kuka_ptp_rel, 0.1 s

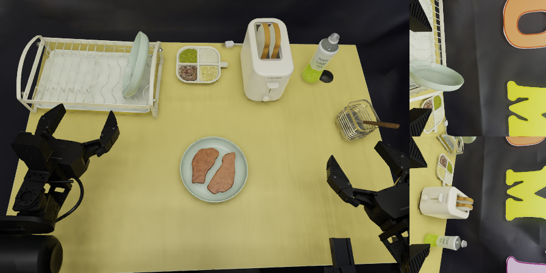R joints 31 -9 -54 -161 -37 54 33, 376 -343 289, 93 25 -26, 27 -96 3, 108. L joints 6 9 14 -157 14 70 -10, 482 234 273, 96 -15 -25, -15 -99 -1, 108. Camera 153 -4 876, 39 -4 -92, -2 -100 3

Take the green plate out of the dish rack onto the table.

R: PTP_REL {A1 -1.18, A2 -1.59, A3 -0.54, A4 0.26, A5 -0.75, A6 2.38, A7 -0.47}
R: GRIP(80.2)
L: PTP_REL {A1 -0.22, A2 0.03, A3 0.27, A4 0.62, A5 0.28, A6 -0.32, A7 -0.61}
L: GRIP(67.6)
